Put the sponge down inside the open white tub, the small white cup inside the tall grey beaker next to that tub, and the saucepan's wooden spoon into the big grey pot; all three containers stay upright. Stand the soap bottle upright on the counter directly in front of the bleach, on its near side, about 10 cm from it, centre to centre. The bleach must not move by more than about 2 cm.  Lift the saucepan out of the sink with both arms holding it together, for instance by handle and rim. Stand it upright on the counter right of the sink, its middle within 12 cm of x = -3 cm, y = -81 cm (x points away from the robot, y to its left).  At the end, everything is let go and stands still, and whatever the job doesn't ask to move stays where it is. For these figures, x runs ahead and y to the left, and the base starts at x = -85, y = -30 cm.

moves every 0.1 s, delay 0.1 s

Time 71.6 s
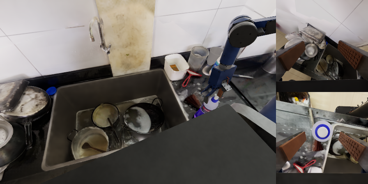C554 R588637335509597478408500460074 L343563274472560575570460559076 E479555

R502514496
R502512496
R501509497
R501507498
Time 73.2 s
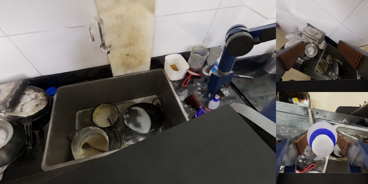C554 R589641333511597477408501460055 L343563274472560575570460559076 E479555

R499491501
R499491501
R500488500
R499486501
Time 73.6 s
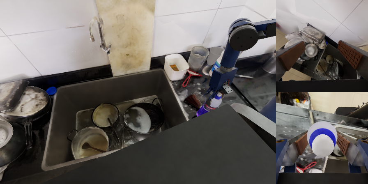C554 R589637333511597477408501460055 L343563274472560575570460559076 E479555

R499486501
R499491501
R500497501
hold
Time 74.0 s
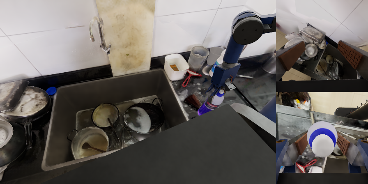C554 R589632334511597478408501460055 L343563274472560575570460559076 E479555

hold
hold
R504500504
R508500508
R510500510
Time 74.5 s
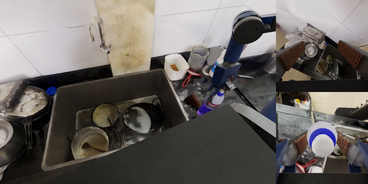C554 R590632335510597478409501459055 L343563274472560575570460559076 E479555

R510500510
R510501510500501500490
R509501510
R510500510
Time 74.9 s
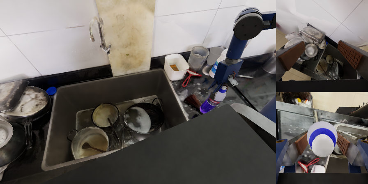C554 R594632339510597478408501460055 L343563274472560575570460559076 E479555

R509500509500501500490
R509500509
R510500510
R510500510
